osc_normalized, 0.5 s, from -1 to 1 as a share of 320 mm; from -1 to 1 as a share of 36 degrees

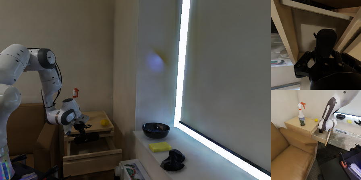R 631 85 -24, 40 -7 -92, 58 79 19, 61. Camera -345 -807 554, 88 45 -16, 46 -89 3

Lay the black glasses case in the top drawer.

[0.062, -0.018, -0.183, 0.009, 0.002, -0.020, 0.51]
